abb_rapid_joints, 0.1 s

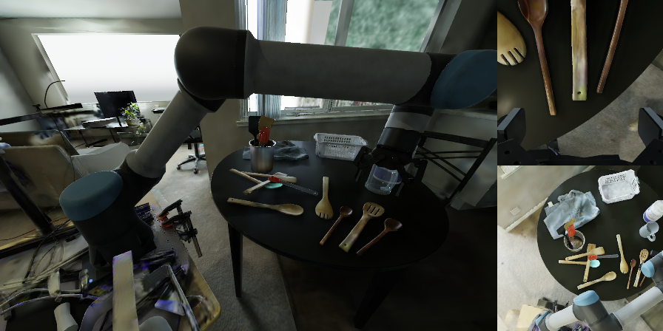R joints -225 -44 50 -81 -102 -39, 580 -456 180, -31 2 -95, -7 -100 0, 85. Camera 70 -490 444, 59 66 -46, 74 -68 -3
MoveAbsJ [-224.7,-44.4,49.7,-81.4,-101.7,-39.3], vmax, fine, tool0;
g_MoveTo 84.8;

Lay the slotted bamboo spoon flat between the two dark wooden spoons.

Stop;
